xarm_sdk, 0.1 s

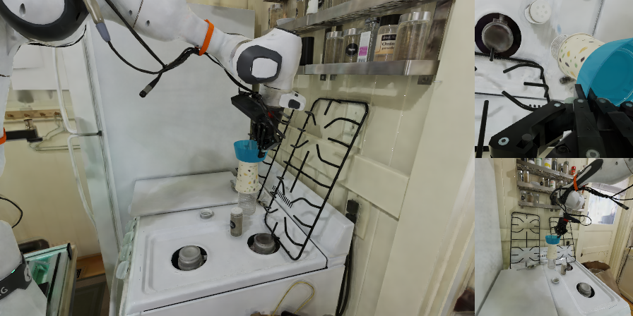R 661 60 266, -1 24 -97, -4 97 24, 3. Camera 256 -550 508, 44 83 -34, 89 -46 2
arm.set_servo_cartesian([661.2, 60.3, 266.0, 166.0, 0.1, -177.9])
arm.set_gripper_position(32)

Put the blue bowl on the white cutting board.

arm.set_servo_cartesian([661.0, 59.0, 269.4, 166.2, 0.1, -177.9])
arm.set_gripper_position(0)
